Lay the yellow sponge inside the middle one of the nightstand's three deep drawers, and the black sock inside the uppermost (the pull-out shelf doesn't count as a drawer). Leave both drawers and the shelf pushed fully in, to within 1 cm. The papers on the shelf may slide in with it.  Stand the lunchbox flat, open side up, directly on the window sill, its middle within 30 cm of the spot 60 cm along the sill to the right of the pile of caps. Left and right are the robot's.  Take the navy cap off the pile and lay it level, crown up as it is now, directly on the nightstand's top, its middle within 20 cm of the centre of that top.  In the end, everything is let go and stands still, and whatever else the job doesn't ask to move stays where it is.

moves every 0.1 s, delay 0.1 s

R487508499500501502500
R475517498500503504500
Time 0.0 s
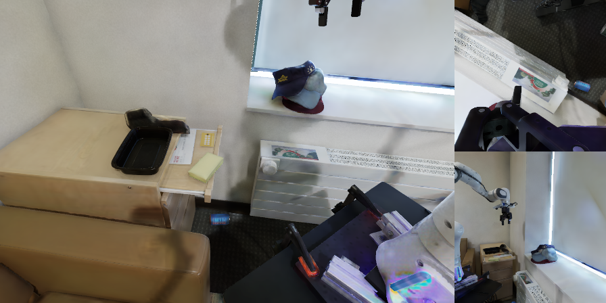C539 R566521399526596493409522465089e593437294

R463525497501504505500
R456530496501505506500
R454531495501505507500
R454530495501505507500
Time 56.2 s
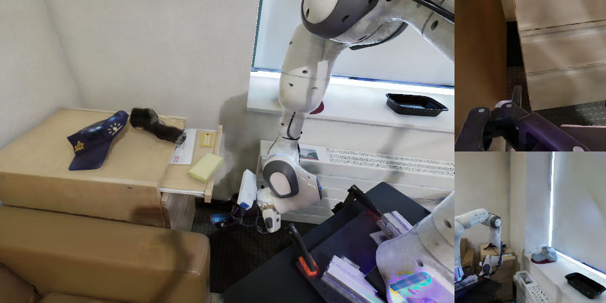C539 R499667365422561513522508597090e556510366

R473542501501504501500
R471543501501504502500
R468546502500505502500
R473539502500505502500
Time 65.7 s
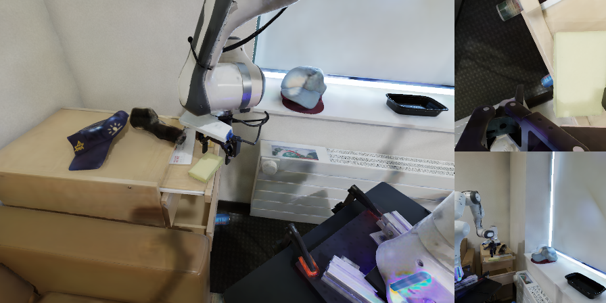C539 R496618384497600498415499552084e540464323

R480502509501494498500
R481501508501495499500
R481501508501495499500
R481501507501495499500
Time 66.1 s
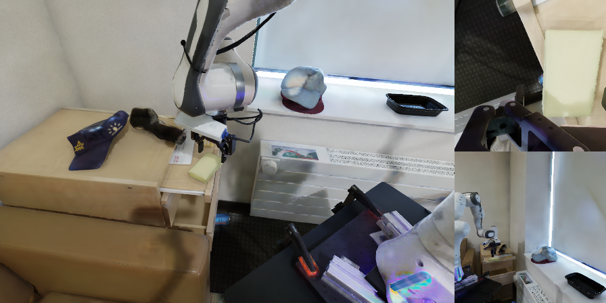C539 R493618386499600499413500549084e538466323

R484501505501495499500
R486500504501496499500
R489500502
R490500502
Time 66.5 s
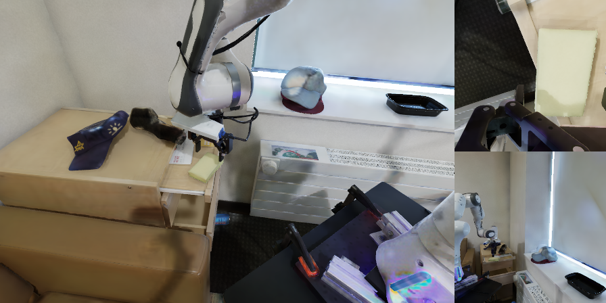C539 R491619387500600499411500546084e537467323

R490499501
R490499501
R491499501
R494500500
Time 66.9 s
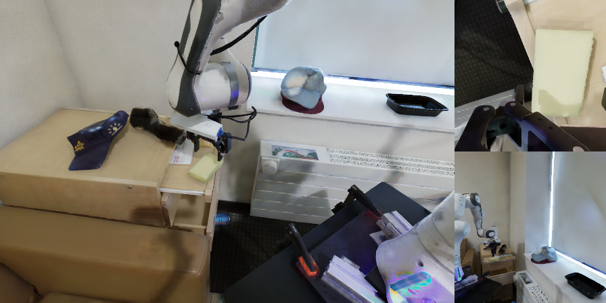C539 R490618387500600500411500545084e536468323

R498501500
hold
hold
hold
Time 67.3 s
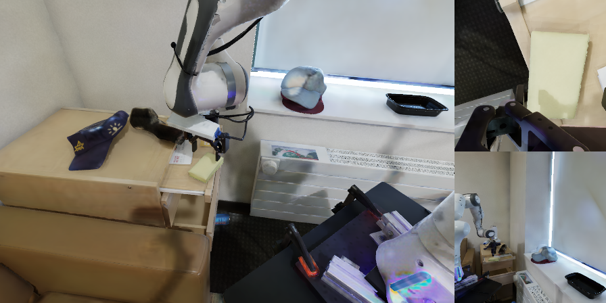C539 R489619387501600500411500545084e535469323

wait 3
R500507499500501501500
R501516499
R501523498
R500529499500502501500
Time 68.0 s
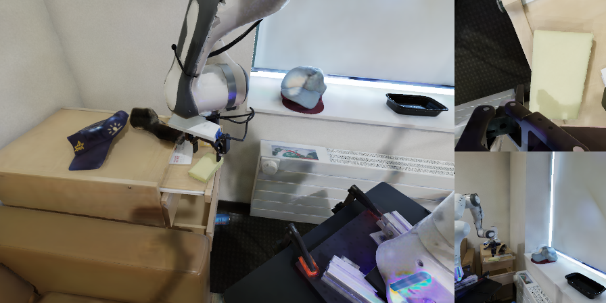C539 R490620387502600500411502545084e535470323

R497529500500502502500
R495527502500502503500
R494524503500502503500
R493521503500502504500
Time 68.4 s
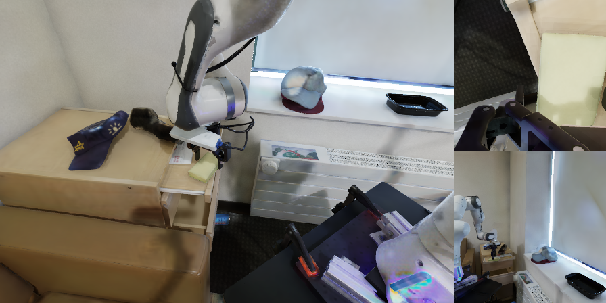C539 R491627386503600499411503545084e532474325

R493515503501501504500
R493510502501501504500
R493505501500501504500
R493503501500501504500
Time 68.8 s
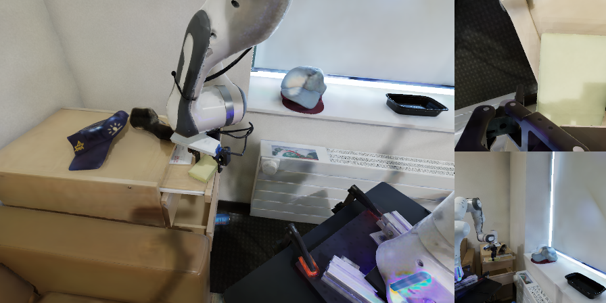C539 R491631387503600499411503546084e531477326

R494502501500501504460
R494502501500501504460
R496502500500501503460
R498502500500500502460
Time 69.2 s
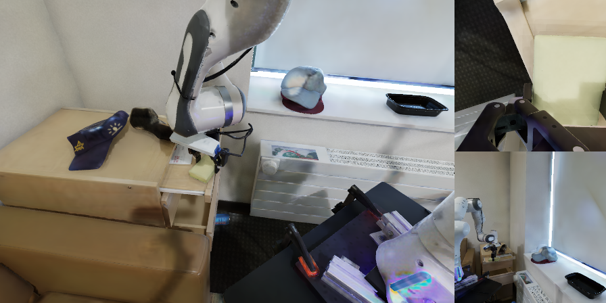C539 R490632387501600499411501546066e531477327

R499501500500500501460
R500501500500500500460
R500501499500500500460
R500500499500500500460
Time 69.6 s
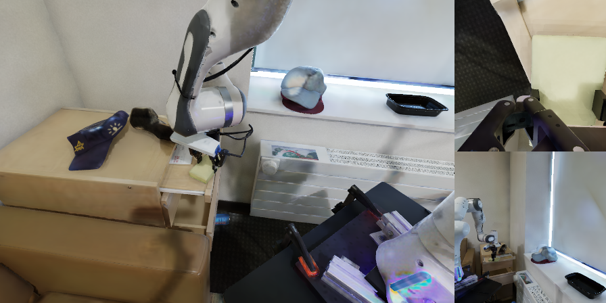C539 R490632387500600499412500547057e531477327

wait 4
R501489500
R501478500
R501458500
R502440499
R505446496
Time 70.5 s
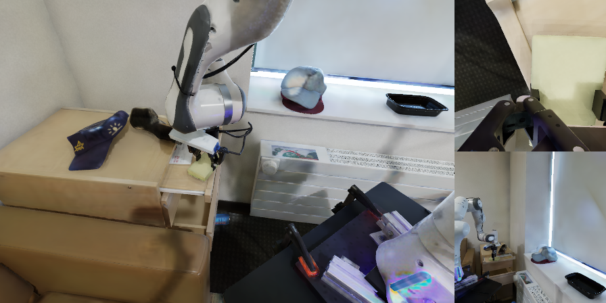C539 R488630388499600500412499547057e532476327

R508459492
R512476490499500497490
R514488490499500496490
R514494492499500495490
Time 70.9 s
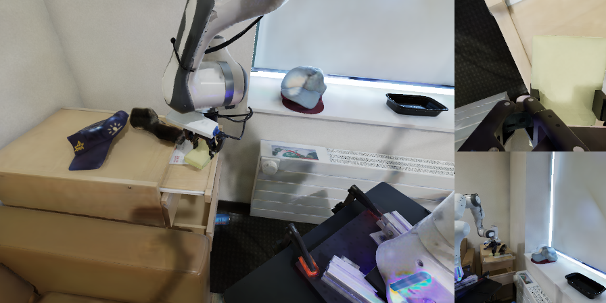C539 R486618389496600500411496546057e535469324

R509494494500501496490
R504493497
R500494499
R499496500
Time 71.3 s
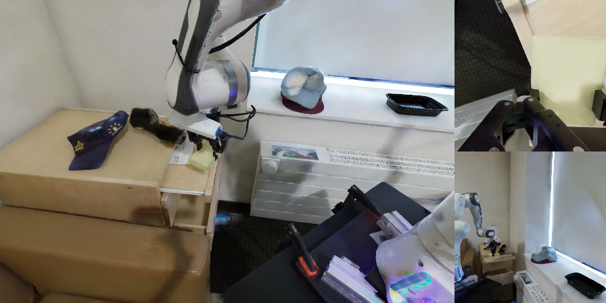C539 R490617387501600500411500546057e536467322

R499498501
hold
hold
R500502501
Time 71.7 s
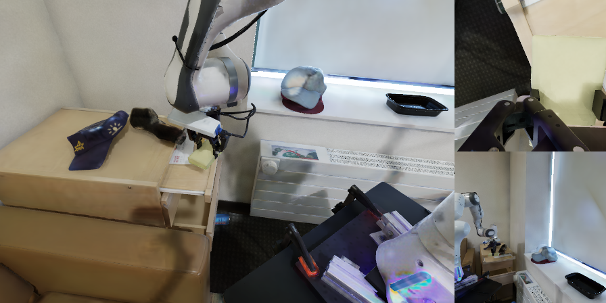C539 R490616387501600500412501547057e536467321

R500502501
R500502501
R499502501
R499502501
R499502501
R499502501
R499502501
R499502501
R499502501
R499502501
R499502501
hold
R498501501
R498500501
R498500501
R498500501
R498500501
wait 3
